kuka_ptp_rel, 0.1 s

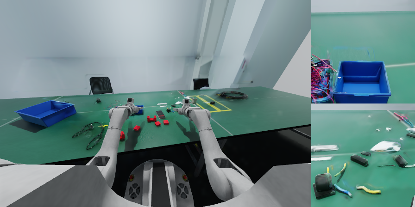R joints -68 1 -1 -102 -1 -55 -1, 511 -220 121, 90 0 -44, 0 -100 0, 119. L joints 67 0 0 -101 -1 54 0, 520 220 131, 90 -2 -43, -1 -100 2, 119. Base. Camera -242 25 574, 89 0 -46, 0 -100 0

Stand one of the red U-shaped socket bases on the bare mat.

SET_base({forward 4.5, left -1.6, turn_left -0.12})
